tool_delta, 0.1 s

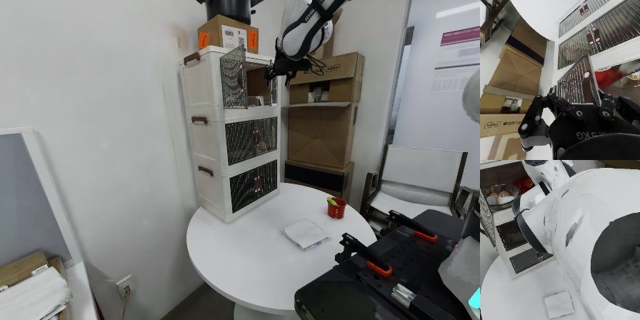R 184 -75 925, -6 71 70, -100 1 -9, 82. Camera 594, -2 30 96, 100 6 0

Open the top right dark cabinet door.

R510448486491501491500
